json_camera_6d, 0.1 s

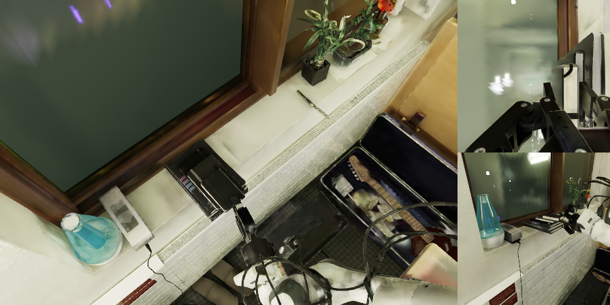R 19 132 902, -38 -83 41, 0 45 89, 33. Camera 944, 0 -46 -89
{"arm": {"position": [0.019, 0.132, 0.902], "rotation": [0.927, -0.334, 0.170, -0.002, 0.448, 0.894], "gripper": 0.033}}

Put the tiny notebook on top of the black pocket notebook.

{"arm": {"position": [0.029, 0.144, 0.895], "rotation": [0.925, -0.340, 0.170, 0.000, 0.449, 0.894], "gripper": 0.033}}
